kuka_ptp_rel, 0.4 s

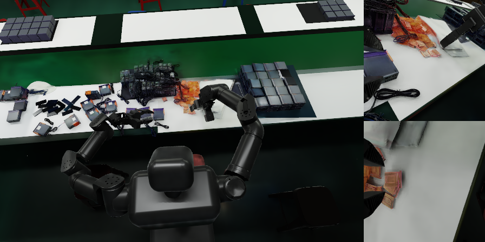R joints 76 -149 -61 -68 48 -46 17, 583 -155 53, 30 25 -92, -28 95 16, 38. L joints -49 56 -56 -89 0 -20 -41, 530 130 91, 34 -75 -56, -67 22 -71, 39. Camera -140 -38 1232, 48 -2 -88, -8 -100 -2

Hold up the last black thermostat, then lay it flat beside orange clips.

R: GRIP(38.5)
L: PTP_REL {A1 -0.99, A2 0.96, A3 0.15, A4 -3.02, A5 0.30, A6 3.52, A7 -1.95}
L: GRIP(38.8)
